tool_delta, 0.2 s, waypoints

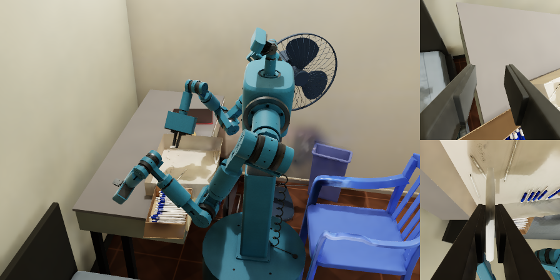R -168 1129 1607, -24 83 -50, 94 7 -33, 9. L -374 1148 1286, -42 76 49, 42 -32 85, 28. Camera 1290, 0 56 83, 100 0 0

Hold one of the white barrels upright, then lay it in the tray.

R435445558520460517496 L506582523467528532501
